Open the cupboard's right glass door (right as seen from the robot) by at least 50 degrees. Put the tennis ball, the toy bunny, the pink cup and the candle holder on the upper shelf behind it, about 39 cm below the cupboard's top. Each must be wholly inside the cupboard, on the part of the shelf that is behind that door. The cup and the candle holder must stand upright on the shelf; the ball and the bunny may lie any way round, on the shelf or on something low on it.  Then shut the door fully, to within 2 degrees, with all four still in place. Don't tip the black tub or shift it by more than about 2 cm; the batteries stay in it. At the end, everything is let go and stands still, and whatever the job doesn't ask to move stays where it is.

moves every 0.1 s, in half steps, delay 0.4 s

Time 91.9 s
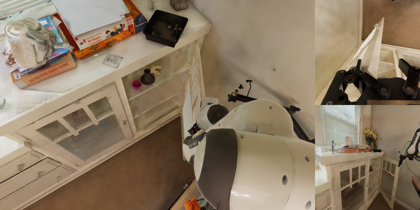C563 R546727336504595531423523441086e536576256

R343508524513486508500
R342510532513486508500
R344512538513486508500
R348514543513488508500
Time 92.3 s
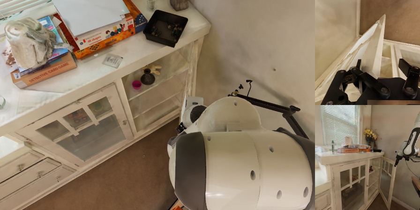C563 R528727339501594535424524439086e527577258

R354516554513488508500
R354516562513488508500
R357518572511486509500
R361518577512486511500
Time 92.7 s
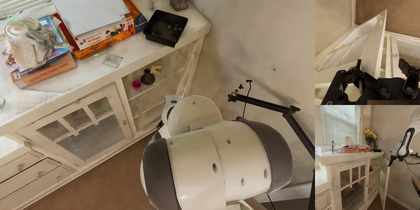C563 R506727345496591540426524437086e516580261

R364520580512488511500
R369520580510488511500
R383520578510488509500
R394520574507490508500
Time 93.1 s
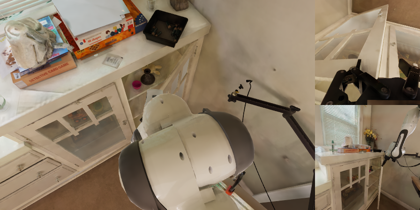C563 R486728356490589545428525435086e508586265

R411520568505490509500
R423518564503492508500
R435516558503492508500
R443514551503492508500
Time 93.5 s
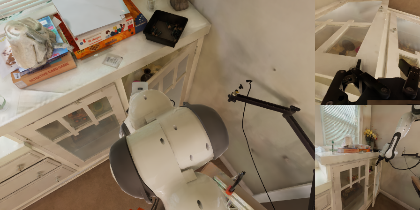C563 R469729368484585549430526433086e503593271

R449512543502492506500
R453510537501492504500
R465508522501492502500
R473506509501492502500
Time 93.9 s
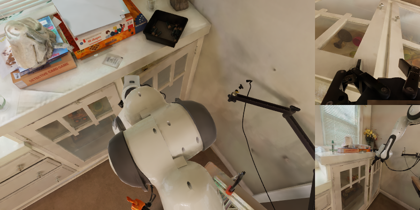C563 R460730378480584551430525433086e500600276

R482506498499492503500
R483504493499492503500
R483502493500492500500
R483502493500490500500
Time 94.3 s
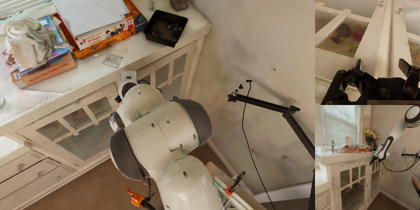C563 R456731384479583552430525433086e500604279

R483500493500492500500
R485500494500494500500
R487498498
R489496498
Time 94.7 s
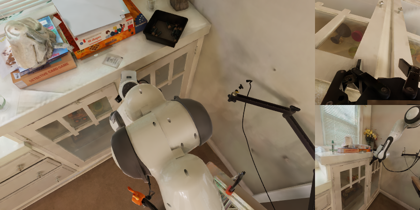C563 R456732384479583551430524432086e501604280

R489496499
R489496499
R489496499
R489496499
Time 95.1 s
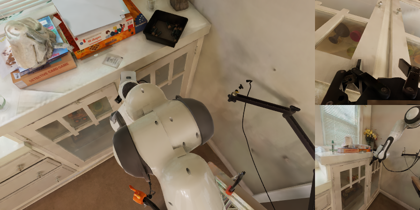C563 R456732383478584550431523431086e501604280

R489496499
R489496499
R489496499
R489496499
R489496499
R500488481
R511480465
R525466437
R540452413
R555440395
R561434386
R560436395
R555444405
R545460428
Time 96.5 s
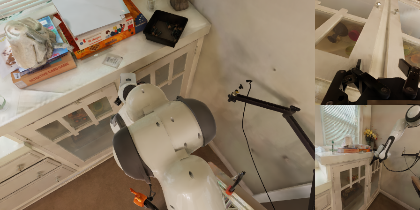C563 R456729377476583551432523430086e502600277

R539474447
R534484463
R531488473
R528490478
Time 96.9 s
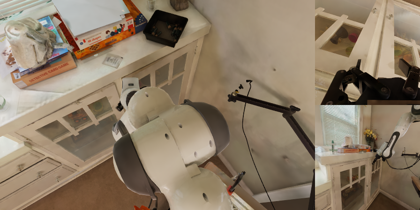C563 R460722367476583550433523430086e505592271

R526488478
R523490480
R515494482
R508496487
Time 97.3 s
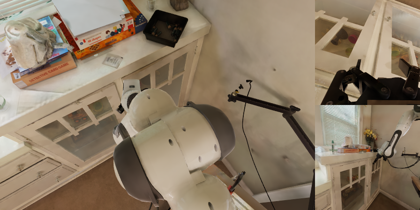C563 R461722365476583550433523430086e506589269

R504500494
hold
R499502504
R497502505
